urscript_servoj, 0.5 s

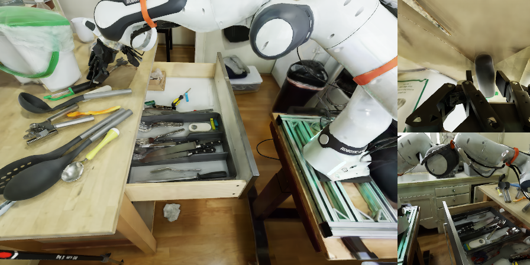R joints -20 64 4 -49 33 140 -76, 890 -215 24, 59 23 -77, -53 83 -16, 40. Camera 486 372 419, -3 -66 -75, -100 -2 5
servoj([-0.3460, 1.1213, 0.0774, -0.8495, 0.5691, 2.4424, -1.3210])
rq_move(139)

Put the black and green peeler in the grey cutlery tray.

servoj([-0.3502, 1.1263, 0.0788, -0.8406, 0.5736, 2.4008, -1.3026])
rq_move(142)
